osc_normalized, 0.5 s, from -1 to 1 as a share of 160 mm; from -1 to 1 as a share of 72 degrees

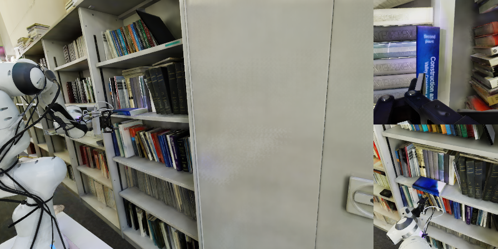R 560 246 417, 97 -22 -8, -9 -3 -100, 88. Camera -131 -813 611, 79 58 -21, 58 -81 -8

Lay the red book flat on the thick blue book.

[0.280, -0.172, -0.632, -0.082, 0.131, 0.081, -1.00]
